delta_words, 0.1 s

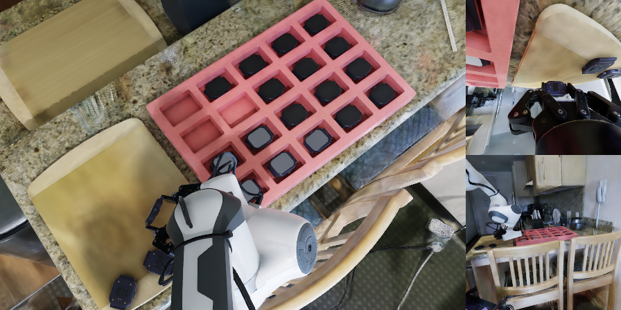R -141 788 174, -71 65 27, -38 -3 -92, 61. Camera 848, 0 94 35, 100 0 0

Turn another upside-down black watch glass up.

R right 12 down 13 away 1 tipaway 3 cw 5 tipleft 3 close 11
